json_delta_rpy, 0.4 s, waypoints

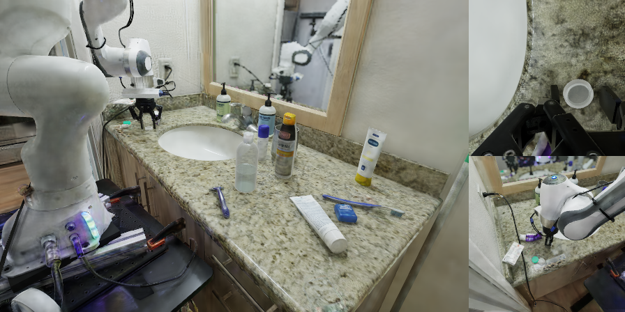R 416 383 14, 0 0 -100, -75 66 0, 48. Camera -99 -579 382, 67 60 -44, 67 -74 3

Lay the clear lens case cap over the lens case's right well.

{"arm": {"position": {"x": 0.7, "y": -0.7, "z": 1.8}, "grip": 0.09}}
